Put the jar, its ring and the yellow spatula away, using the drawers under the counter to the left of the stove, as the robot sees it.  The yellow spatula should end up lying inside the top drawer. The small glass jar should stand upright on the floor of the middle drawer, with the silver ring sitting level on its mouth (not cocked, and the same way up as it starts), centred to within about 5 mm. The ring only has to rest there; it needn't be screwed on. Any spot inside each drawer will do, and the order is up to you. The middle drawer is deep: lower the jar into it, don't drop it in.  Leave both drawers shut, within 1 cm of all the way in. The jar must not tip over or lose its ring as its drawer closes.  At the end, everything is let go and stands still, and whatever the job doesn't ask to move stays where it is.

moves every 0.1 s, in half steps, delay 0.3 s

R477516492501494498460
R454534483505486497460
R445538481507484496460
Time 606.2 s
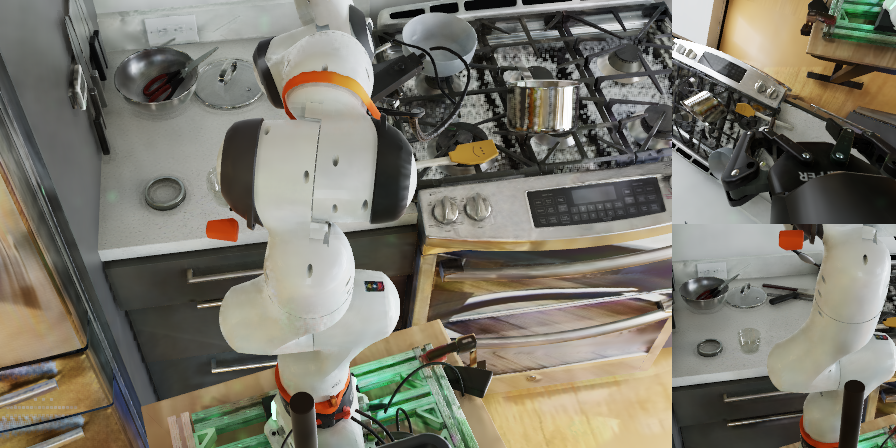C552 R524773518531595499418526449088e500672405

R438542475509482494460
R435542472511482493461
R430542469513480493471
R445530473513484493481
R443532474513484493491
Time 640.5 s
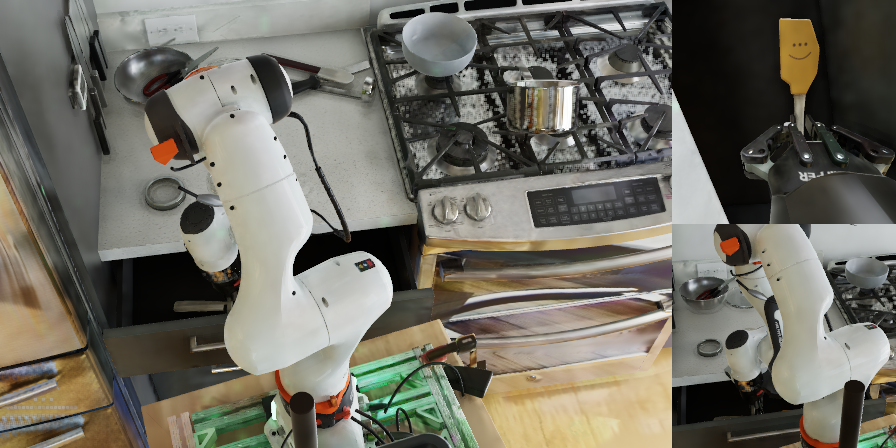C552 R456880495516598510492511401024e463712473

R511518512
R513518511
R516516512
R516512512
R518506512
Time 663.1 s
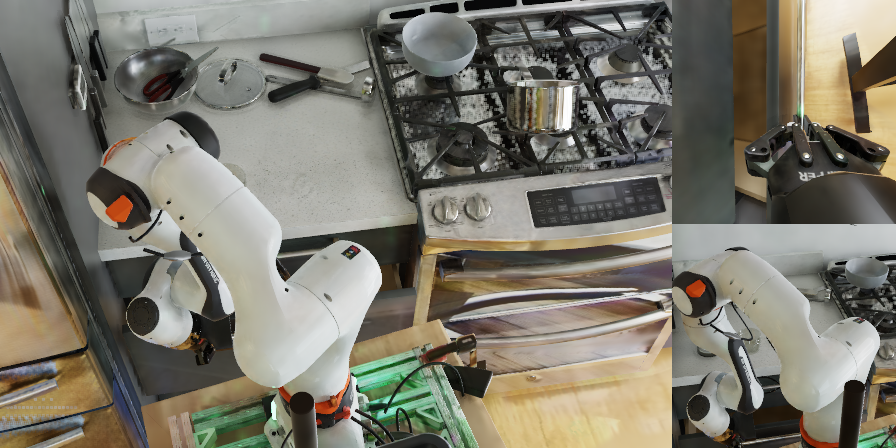C552 R439905487525589537514534407013e437736464

R516500396461500494490e528496528
R512500420470502496490
R513500424472502497490
R511500433474502496490
R511502439476502496490
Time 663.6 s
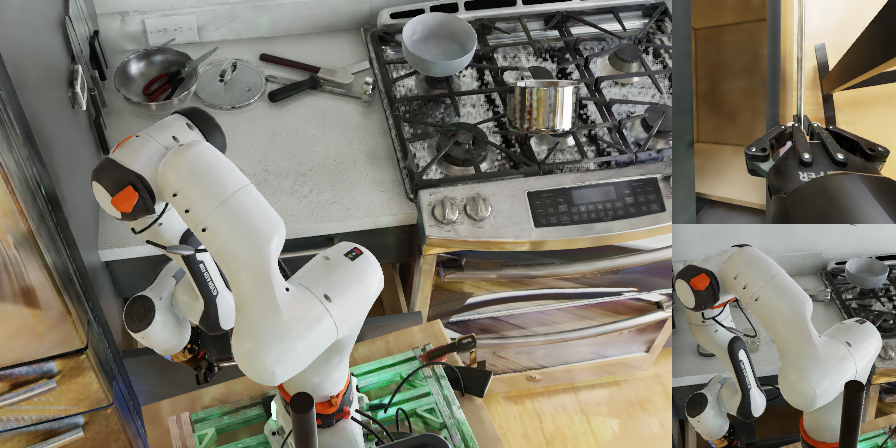C552 R441905471528594520515516402013e439734466

R508502452481502497490
R507502457483502498490
R506502461483502498490
R507502463483502498490
R507502463483502498490
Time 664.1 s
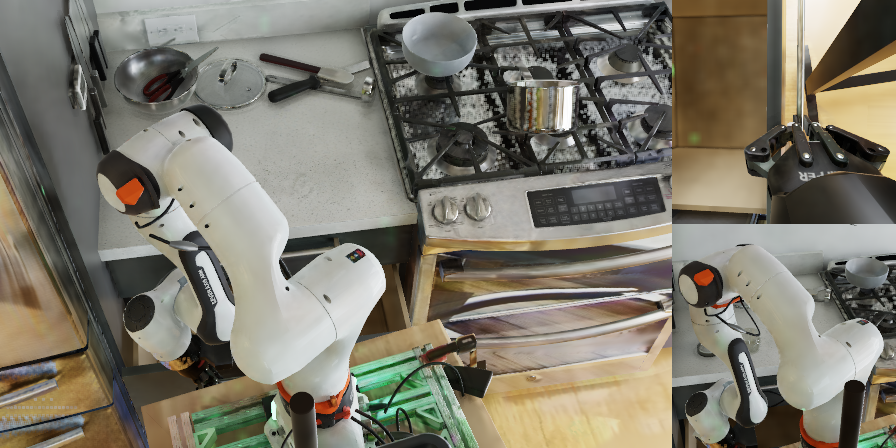C552 R443905461530595509515505401013e441734468

R506502461483502498490
R506502461485502498490
R508502459485502498490
R506502461485502498490
R506502467487502497490
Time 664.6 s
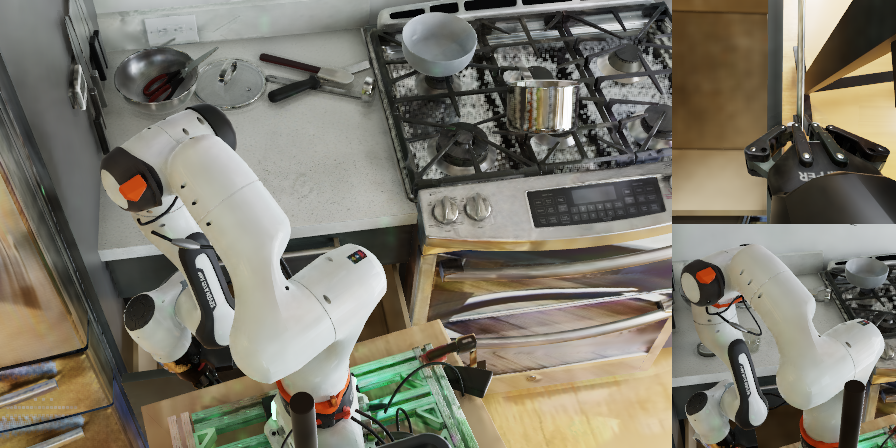C552 R443905458531595505516500401013e442734469

R505502472489502499490
R505502478489502499490
R504502482492502500490
R504502484492502500490
R502502485494502500490
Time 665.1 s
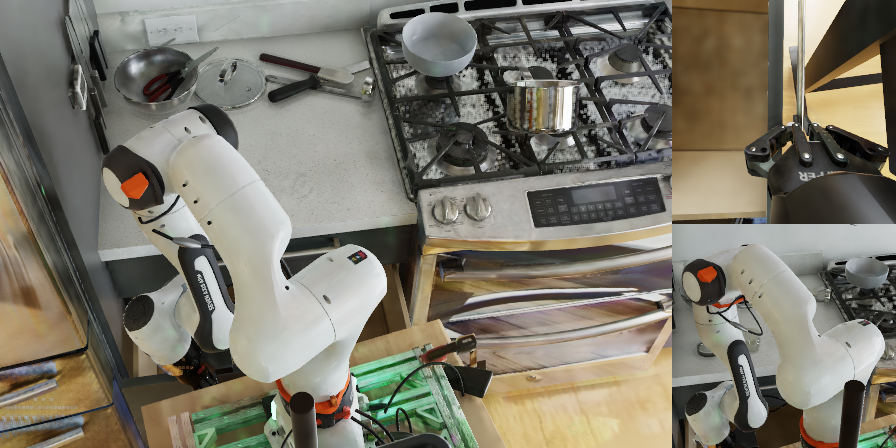C552 R444905455531595502516497401013e443735470

R503502487494502500490
R503502489
R502502491
R503502495
hold
